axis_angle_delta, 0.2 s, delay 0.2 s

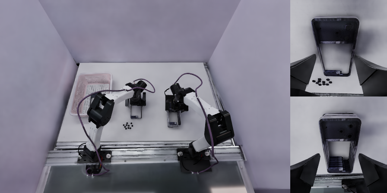R 267 -210 80, 26 -1 -97, -7 -100 -1, 91. L 337 55 21, 25 1 -97, -1 -100 -1, 91. Camera -158 5 961, 52 -2 -85, -3 -100 1

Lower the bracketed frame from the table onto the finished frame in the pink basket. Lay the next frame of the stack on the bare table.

right position: -0.1 -0.1 -0.7; rotation: -0.04 -0.90 -0.44 0.2; gripper: 9.2
left position: 0.3 -0.1 -0.2; rotation: -0.62 -0.68 0.39 0.7
